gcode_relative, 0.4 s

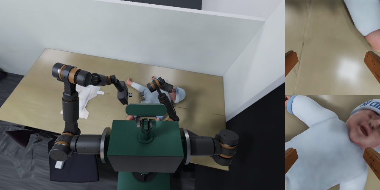R 464 -144 166, 38 -18 -91, -43 -90 0, 72. L 389 137 120, 1 -21 -98, -100 -7 1, 72. Camera -148 8 1141, 49 1 -87, 1 -100 0

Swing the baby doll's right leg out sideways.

T1 G91 G1 X-0.5 Y-0.1 Z1.8
T2 G91 G1 X0.1 Y0.7 Z2.0 A0.2 B0.1 C-0.2 S71.6
